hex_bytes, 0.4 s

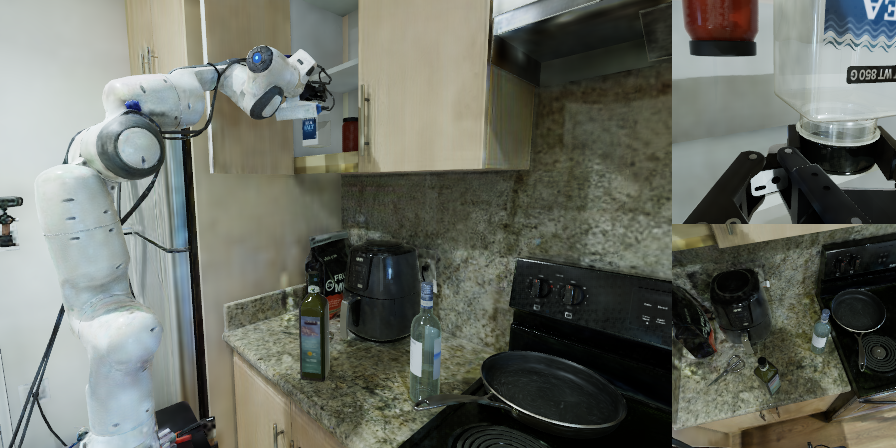R -66 -269 1163, 34 8 94, -94 1 34, 54. Camera 562, 0 13 99, 100 1 0

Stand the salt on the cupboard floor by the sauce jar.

8177FDAE98017F67FED5D
